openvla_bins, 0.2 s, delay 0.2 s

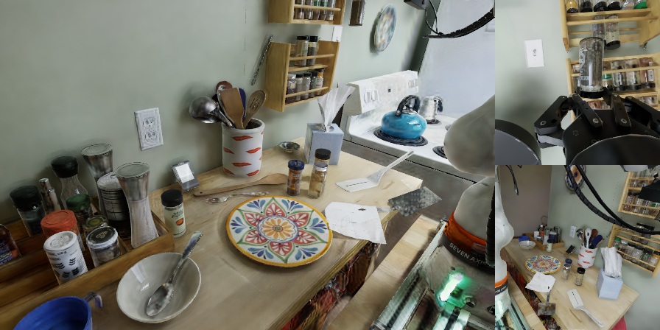R 387 -586 920, -68 -2 74, -72 21 -66, 50. Camera 467, 3 -89 -46

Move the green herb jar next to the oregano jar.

127 137 133 148 106 128 29
